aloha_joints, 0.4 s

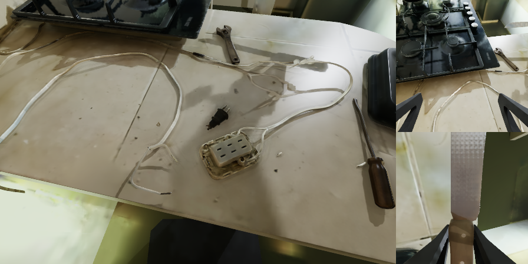R joints -102 31 106 -35 -75 68 57, 740 -316 122, 26 6 -96, 93 -28 23, 30. L joints 62 -54 -22 124 70 28 -88, 538 263 266, 76 -32 -57, -38 -92 0, 99. Torso joints 13. Base. Camera 216 24 304, 51 1 -86, 0 -100 -1
[1.090, -0.951, -0.392, 2.159, 1.214, 0.493, -1.541, 0.99, -1.783, 0.540, 1.841, -0.604, -1.312, 1.190, 0.993, 0.30, 0.013, 0.000, 0.000, 0.000]

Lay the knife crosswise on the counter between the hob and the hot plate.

[1.090, -0.951, -0.392, 2.159, 1.214, 0.493, -1.541, 0.99, -1.743, 0.551, 1.823, -0.604, -1.184, 1.186, 0.867, 0.00, 0.013, 0.000, 0.000, 0.000]
